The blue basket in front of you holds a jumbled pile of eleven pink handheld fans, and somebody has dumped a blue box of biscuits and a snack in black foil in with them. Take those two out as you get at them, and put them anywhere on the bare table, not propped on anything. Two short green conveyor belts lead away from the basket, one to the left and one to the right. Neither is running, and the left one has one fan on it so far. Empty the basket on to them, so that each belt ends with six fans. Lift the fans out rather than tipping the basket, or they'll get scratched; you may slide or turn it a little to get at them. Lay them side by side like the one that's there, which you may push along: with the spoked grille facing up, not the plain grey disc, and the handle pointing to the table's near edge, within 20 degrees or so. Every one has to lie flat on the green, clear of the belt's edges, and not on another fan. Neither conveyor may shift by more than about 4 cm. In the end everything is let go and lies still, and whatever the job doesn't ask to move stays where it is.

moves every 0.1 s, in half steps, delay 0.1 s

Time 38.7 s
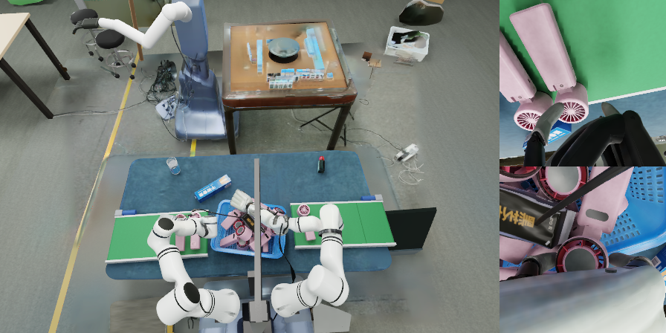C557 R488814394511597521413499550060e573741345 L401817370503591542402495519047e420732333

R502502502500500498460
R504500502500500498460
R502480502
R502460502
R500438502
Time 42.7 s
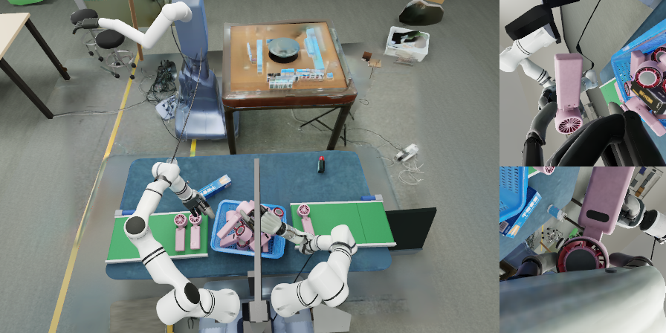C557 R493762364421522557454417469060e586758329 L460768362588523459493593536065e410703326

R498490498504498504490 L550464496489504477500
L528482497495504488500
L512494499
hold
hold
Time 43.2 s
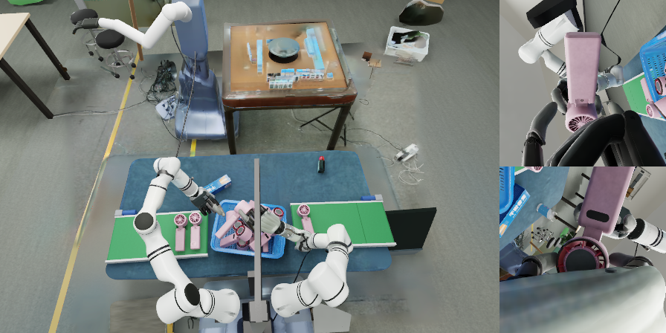C557 R492760364419518555458416465060e583759331 L468762362590509456505595530065e415707330

hold
L513504487496502496500
L525510477494506494500
L527510475494506494500
L525506481
L519504485498500496500
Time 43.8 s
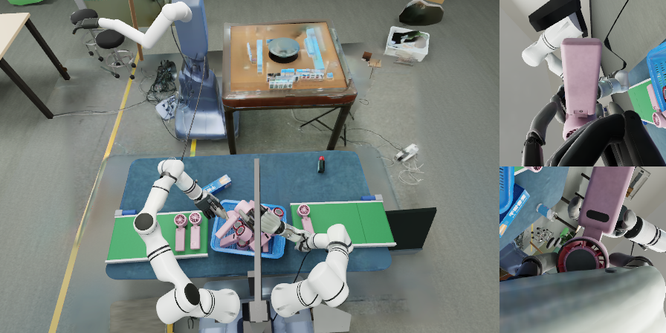C557 R492759364419518555458416466060e584759331 L472764358588505453509596527065e414708330

L515502489
L508502492
L508500492
L510500492
L510500492
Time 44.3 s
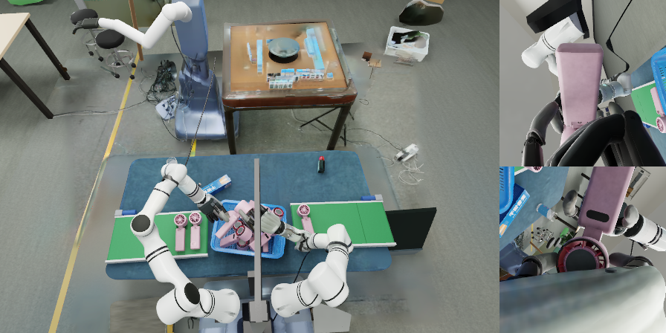C557 R492759364419518555458416466060e584759331 L475764355588503453511596526065e412709329

L510500492
L506500496
L502498500500502498460
L500498502500502500460
L502500498500500500460
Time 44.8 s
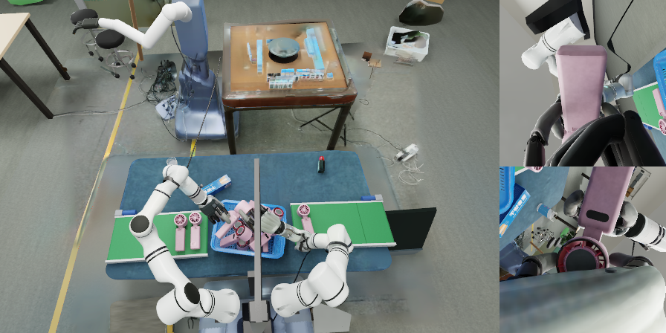C557 R492760364419519556457416466060e584759331 L477764353588503452511596526046e412709329

L502502500500500500461
L500502502500500500461
L500502502500500500461
hold
hold
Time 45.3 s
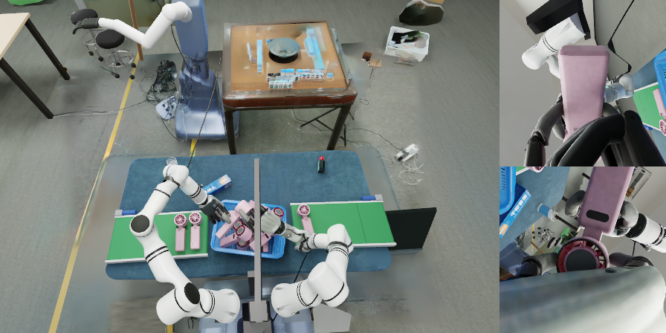C557 R492760364419519556457416466060e584759331 L477764353588502452511596526045e412709329

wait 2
R498498500500498502537
R498498500500498502537
R500498500500500500526
R500510504498502496506 L500496498
R500510502 L500496498
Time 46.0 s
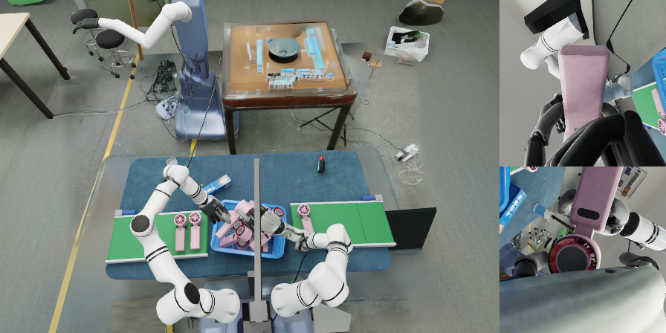C557 R492758364418517555459416465086e583759331 L477765354588503453511596526045e412709329

R500508502 L502496498
R500506502
R520498491
R541492482
R565486485494506500500
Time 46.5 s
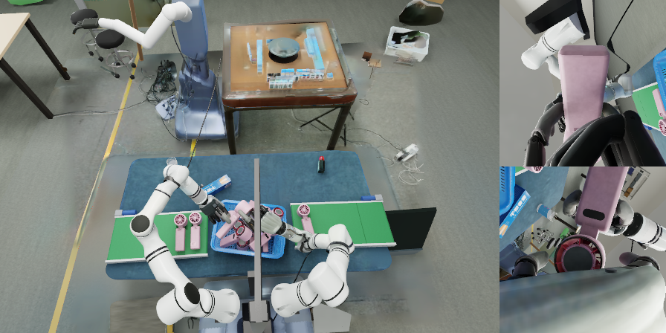C557 R495759363419518555458416466086e586758329 L477765354588503452511596526045e412709329

R576484494488510499500
R582484512478518499500 L480508505502494510490
R583484530470526499500 L459518510501488520490
R569486533470524499500 L435534519504480532490
R557490529474520497500 L423542522504476540490
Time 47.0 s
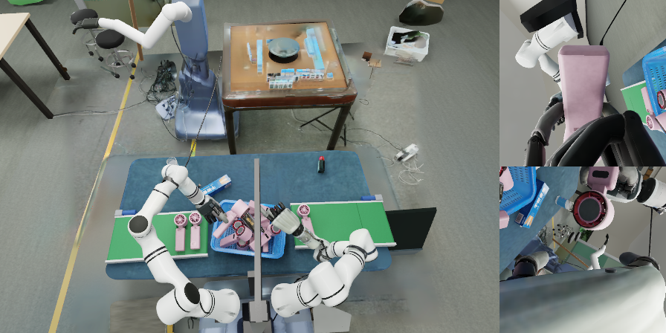C557 R515754366428530563454412490086e602749322 L470768355591514460497596527045e411706327

R529494515486512497500 L413550524506474544490
R510498504496504500500 L411554524506474546490
L409558522506476548490
L407562522506476548490
L405558518508474548490
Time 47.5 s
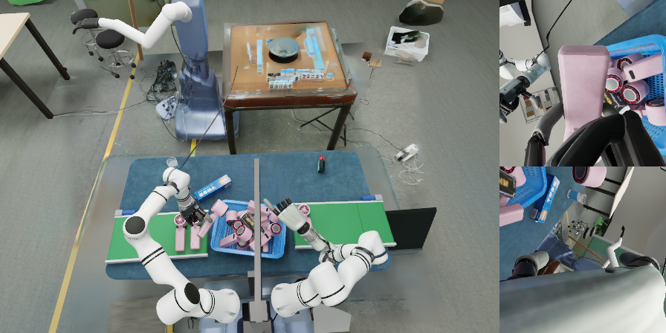C557 R519754368432535565453412498086e607745319 L451780360586548482456587525045e410700325

L399554517510474549490
L395546517510476547490
L391542517512474545490
L389538511512474545490e500516506
L387536509512474547490e500524510
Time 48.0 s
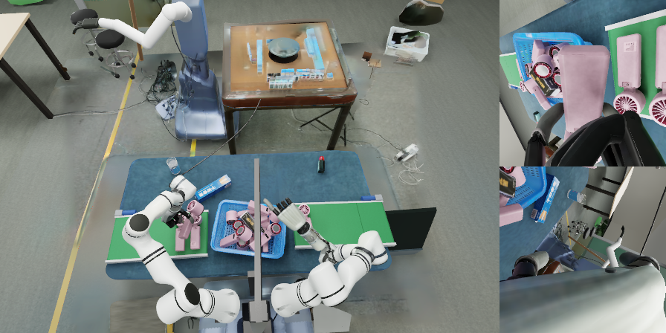C557 R519754368432534564453412498086e607745319 L425792365560579508421559514045e412700326

L388540505514476547490
L392546501514478545490
L408558494514482543490
L420570490514484543490
L443578485512490539490
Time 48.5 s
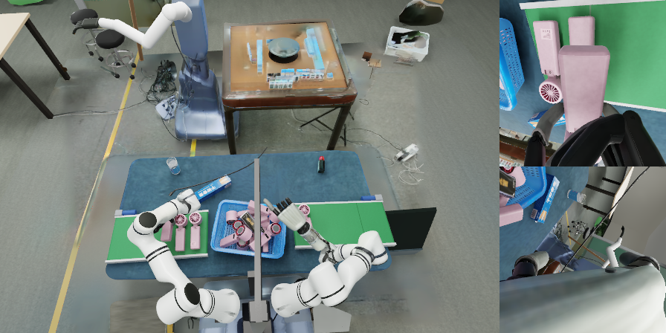C557 R519754368432534564453412498086e607745319 L399805366521593531403523499045e414709330

L457578484512494535490
L473566485509498524490
L481552487505498518490
L488526495503500512490
L494508498
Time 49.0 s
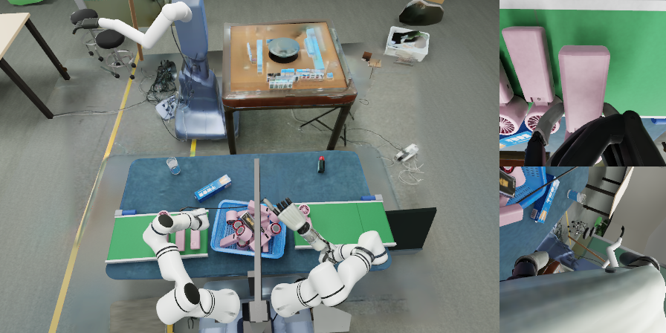C557 R519754368432534564453412498086e607745319 L392821362498592540400501493045e420726334

L494498504
L496498502
L496498502
L496498502
hold
hold
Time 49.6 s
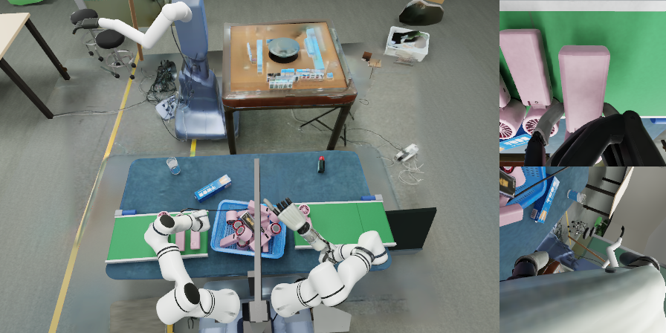C557 R519754368432534564453412498086e607745319 L391821363497591541400500494045e420728334

hold
R500510510488500501500 L494502498500500498490
R497518522476500505500 L490502496500502496490
R494530534460502506500 L494514498500502494490
R492538540452502506500 L498524502500502494490
R490544542448504506496 L504534502
